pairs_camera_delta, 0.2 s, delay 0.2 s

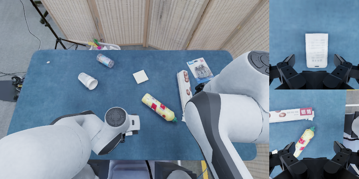R 241 76 565, 0 38 92, -4 92 -38, 85. L -66 215 792, -1 37 93, 7 93 -37, 85. Camera 856, 0 -37 -93

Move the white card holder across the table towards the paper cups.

L: position x=+0 y=+6 z=+0 rotation rx=+0.3 ry=-0.2 rz=-1.0
